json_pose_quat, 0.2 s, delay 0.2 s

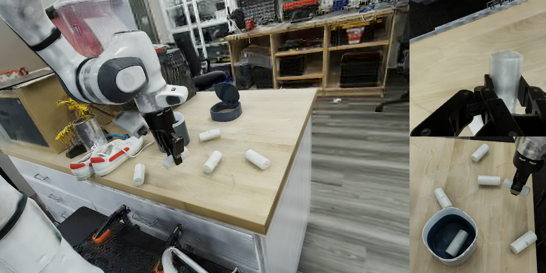R 377 -4 82, 1 0 -100, 35 93 1, 31. Camera -21 -418 433, 71 52 -48, 48 -85 -22
{"arm": {"position": [0.377, -0.004, 0.082], "rotation": [0.007, 0.180, 0.984, 0.002], "gripper": 0.031}}

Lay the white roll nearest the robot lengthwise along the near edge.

{"arm": {"position": [0.375, -0.025, 0.033], "rotation": [0.000, -0.004, 1.000, 0.002], "gripper": 0.000}}
